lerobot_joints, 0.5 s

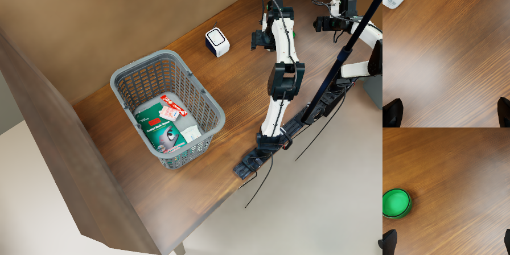R joints -34 56 35 -21 -1 0, 253 -419 158, 62 -41 -66, -55 -83 0, 100. L joints -42 104 109 -80 -6 2, 301 5 241, 27 -12 -95, -68 -73 -10, 80. Camera -178 797 1194, 36 -30 -89, -65 -76 -1
{"right_j1.pos": -33.8, "right_j2.pos": 56.2, "right_j3.pos": 34.9, "right_j4.pos": -20.7, "right_j5.pos": -0.7, "right_j6.pos": -0.3, "right_grip.pos": 99, "left_j1.pos": -41.9, "left_j2.pos": 103.7, "left_j3.pos": 109.4, "left_j4.pos": -79.6, "left_j5.pos": -5.9, "left_j6.pos": 2.2, "left_grip.pos": 79}

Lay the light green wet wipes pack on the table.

{"right_j1.pos": -33.8, "right_j2.pos": 56.2, "right_j3.pos": 34.9, "right_j4.pos": -20.7, "right_j5.pos": -0.7, "right_j6.pos": -0.3, "right_grip.pos": 100, "left_j1.pos": -32.4, "left_j2.pos": 95.3, "left_j3.pos": 108.3, "left_j4.pos": -83.3, "left_j5.pos": -7.2, "left_j6.pos": 7.7, "left_grip.pos": 79}
